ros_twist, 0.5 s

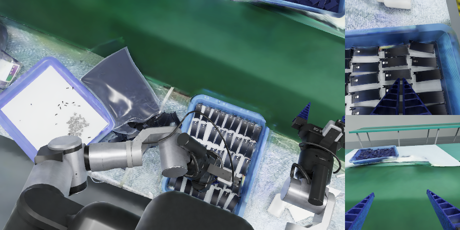R 543 -301 137, 97 -1 -24, -1 -100 -1, 103. L 250 -88 14, -1 -61 -79, -100 3 -1, 8. Camera 135 22 1155, 22 9 -97, 38 -93 0

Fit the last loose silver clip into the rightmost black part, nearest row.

right_twist: {linear: {x: 0.000, y: 0.000, z: 0.000}, angular: {x: 0.00, y: 0.00, z: 0.00}}
right_gripper: {position: 0.103}
left_twist: {linear: {x: -0.026, y: -0.051, z: 0.047}, angular: {x: -0.02, y: -0.12, z: -0.21}}
left_gripper: {position: 0.003}
